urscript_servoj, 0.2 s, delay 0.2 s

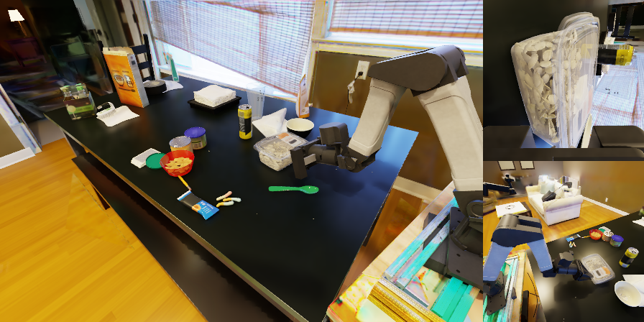R joints -17 129 43 62 5 -88, 446 -194 65, 85 -35 -40, 37 -14 92, 17. Camera 183 504 524, 51 -63 -58, -80 -60 -5
servoj([-0.2882, 2.2446, 0.7498, 1.0847, 0.0898, -1.5414])
rq_move(198)

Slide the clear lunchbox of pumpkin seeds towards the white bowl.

servoj([-0.2889, 2.2445, 0.7471, 1.0875, 0.0812, -1.5452])
rq_move(139)
